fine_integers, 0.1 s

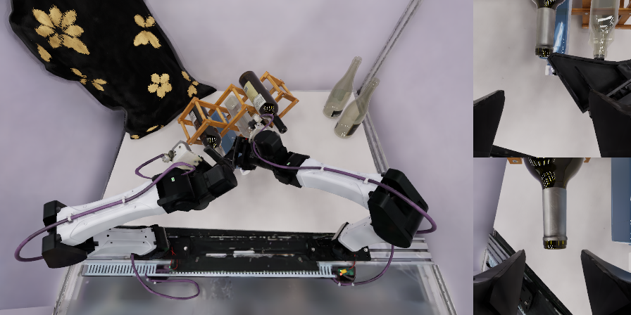R 265 63 174, 50 74 -45, 30 -64 -71, 60. L 198 101 228, 81 2 -59, 42 -72 55, 84. Camera -111 13 854, 49 3 -87, 1 -100 -3
26479,6318,17393,-21321,-642,-7671,6010,19842,10077,22805,23570,9606,12172,8438

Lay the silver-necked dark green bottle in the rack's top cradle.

28501,9047,15705,-21198,-633,-7765,5991,19696,9832,22821,23548,9561,12076,8500
